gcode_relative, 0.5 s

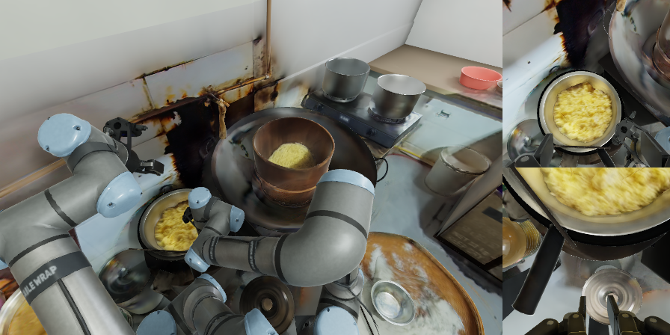R 334 159 830, -6 4 -100, 76 -64 -7, 26. L 369 293 1245, 50 2 -87, -3 -100 -4, 88. Camera -101 -38 1747, 69 1 -72, -1 -100 -3

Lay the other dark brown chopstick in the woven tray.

T1 G91 G1 X9.0 Y116.7 Z-23.0 A-1.5 B-2.1 C23.5 S26.3
